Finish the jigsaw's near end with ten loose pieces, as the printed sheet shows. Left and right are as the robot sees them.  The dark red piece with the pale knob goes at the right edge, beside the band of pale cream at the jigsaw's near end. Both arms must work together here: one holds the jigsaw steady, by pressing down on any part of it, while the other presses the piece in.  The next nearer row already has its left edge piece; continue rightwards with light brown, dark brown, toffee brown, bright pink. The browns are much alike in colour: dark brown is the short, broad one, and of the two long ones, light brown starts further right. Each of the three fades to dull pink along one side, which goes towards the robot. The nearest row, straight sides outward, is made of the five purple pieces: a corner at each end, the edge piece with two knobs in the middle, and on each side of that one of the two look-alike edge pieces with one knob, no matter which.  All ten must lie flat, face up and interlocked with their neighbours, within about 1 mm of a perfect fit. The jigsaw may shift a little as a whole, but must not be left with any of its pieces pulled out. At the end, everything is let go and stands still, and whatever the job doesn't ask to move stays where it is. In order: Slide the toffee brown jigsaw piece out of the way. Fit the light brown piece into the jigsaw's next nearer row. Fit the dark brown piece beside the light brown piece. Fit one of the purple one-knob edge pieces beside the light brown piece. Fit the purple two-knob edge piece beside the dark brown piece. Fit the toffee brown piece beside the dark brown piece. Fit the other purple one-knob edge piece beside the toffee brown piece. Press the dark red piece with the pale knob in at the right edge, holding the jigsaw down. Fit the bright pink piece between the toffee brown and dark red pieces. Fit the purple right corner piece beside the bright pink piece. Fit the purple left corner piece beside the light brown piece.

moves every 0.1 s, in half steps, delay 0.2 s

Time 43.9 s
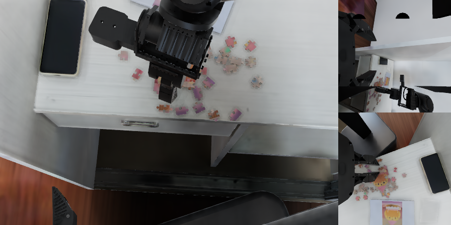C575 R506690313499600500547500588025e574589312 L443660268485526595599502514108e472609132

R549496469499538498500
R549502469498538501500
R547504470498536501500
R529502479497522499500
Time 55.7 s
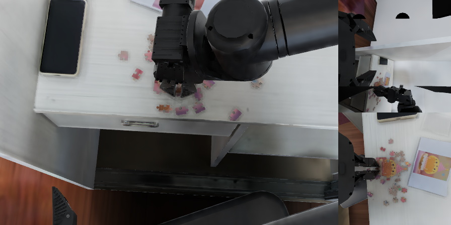C575 R505697315500600500599500488009e584602309 L443660268485526595599502514108e472609132

R505510497
R504508500
R504508500
R503504501
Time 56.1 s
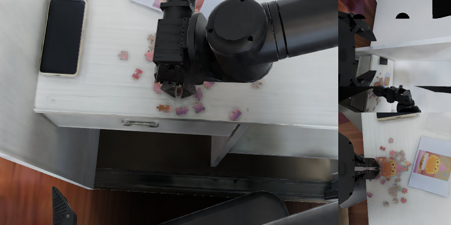C575 R506697314500600499599500488009e583602309 L443660268485526595599502514108e472609132

R503502501
hold
hold
hold
R503504501
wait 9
R495492510
R485480521
R493478514503486501517
R504480500503472501517
R521486484500466500513
R526486481501466502505
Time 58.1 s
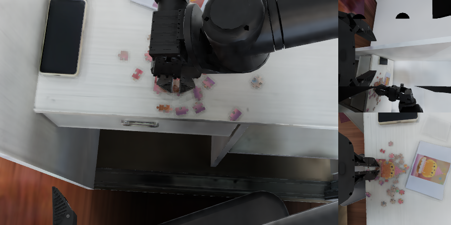C575 R506694315500600499600500502023e584600309 L443660268485526595599502514108e472609132

R529488479501468502500
R527492478500472500500
R519496485502480499500
R516496488502482499500
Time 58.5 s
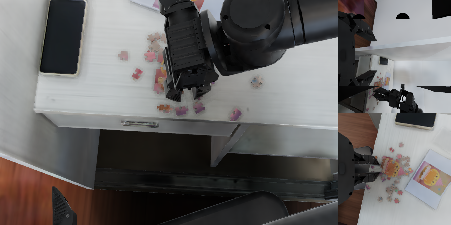C575 R511693310500600499597500523025e588597310 L443660268485526595599502514108e472609132

R513498487500482500500
R511498491501484502500
R512498492501486502500
R508498495500490500500
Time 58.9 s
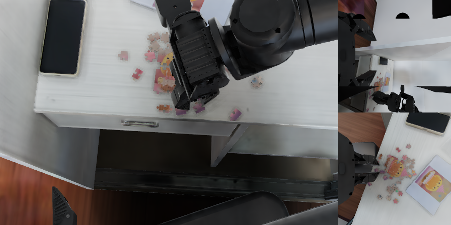C575 R513693307500600499594500535025e590595310 L443660268485526595599502514108e472609132

R507498496502486499500
R508498495502478499500
R509498492500478500500
R504496500501488502500
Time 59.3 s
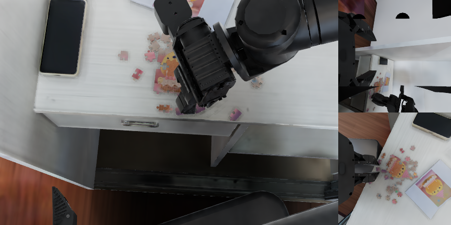C575 R515693306500600499589500545025e591595310 L443660268485526595599502514108e472609132

R500496504
hold
hold
hold
